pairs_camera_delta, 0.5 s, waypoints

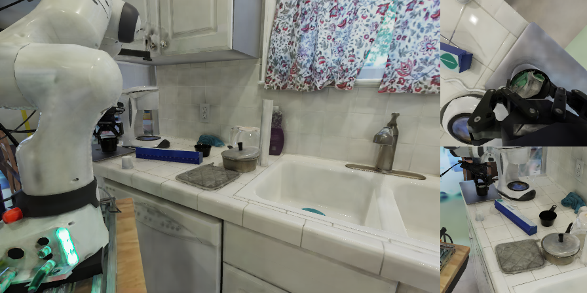R -542 -15 1062, -1 97 22, -100 1 -9, 78. Camera 306, 2 -97 -24

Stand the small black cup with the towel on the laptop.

position x=-3 y=+3 z=+3 rotation rx=+0.7 ry=-0.1 rz=+0.2 grip=-40
